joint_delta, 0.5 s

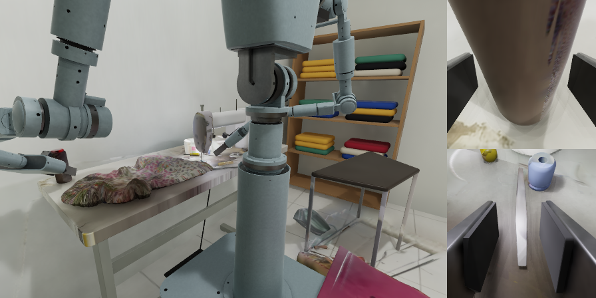R joints 86 -67 -110 -94 27 33 -9, 416 -237 23, 68 32 -66, 42 -91 0, 32. L joints -104 -78 86 -62 -72 58 85, 636 386 40, 55 -66 -50, -77 -64 0, 74. Camera -337 578 343, 63 -73 -26, -75 -66 0

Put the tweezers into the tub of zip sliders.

R501500497508501493499499 L500500500500500500500499
